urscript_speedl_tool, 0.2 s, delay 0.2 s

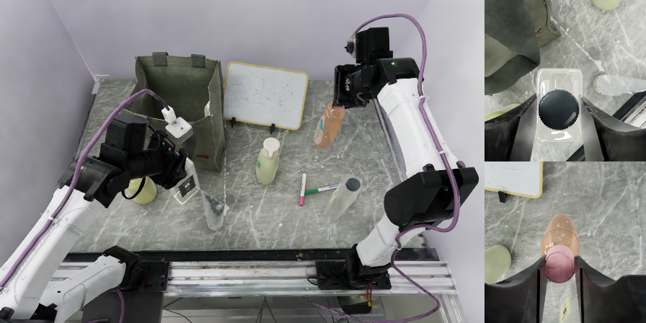R 295 588 548, -1 79 61, 100 0 1, 30. L -138 624 351, 52 65 55, 72 1 -69, 45. Camera 852, 3 86 51, 100 -4 0

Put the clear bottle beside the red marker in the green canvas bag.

speedl(in_tool([0.000, 0.000, 0.000, 0.00, 0.00, 0.00]), a=5) # right
rq_move(255) # right
speedl(in_tool([0.021, 0.006, -0.026, 0.00, 0.00, 0.00]), a=5) # left
rq_move(255) # left
